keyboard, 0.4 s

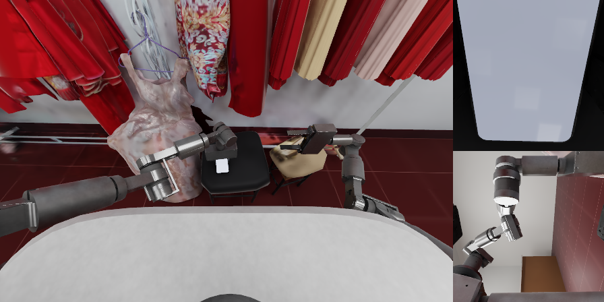R 268 549 425, -100 1 -1, 1 100 0, 94. L -29 812 452, 1 100 -1, 99 -1 12, 75. Base. Camera 827, 0 83 56, 100 0 0

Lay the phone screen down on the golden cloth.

R> x1 L> a5 r58 s15 x15
